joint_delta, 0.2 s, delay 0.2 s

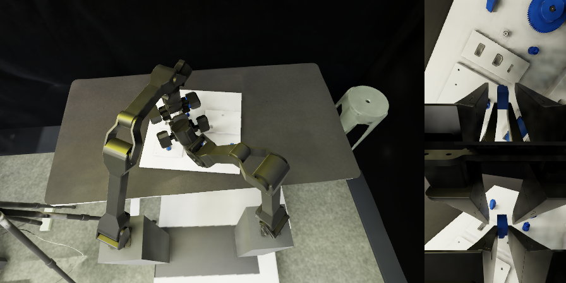R joints 46 105 49 29 22 10, 384 44 90, 85 32 -41, 36 -93 0, 9. L joints -28 129 121 -77 -5 -48, 408 53 90, 10 4 -99, 36 -93 -1, 31. Camera -115 -49 865, 47 -3 -88, -8 -100 0

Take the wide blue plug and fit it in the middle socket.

R500500500499500500494 L500500500501500500491
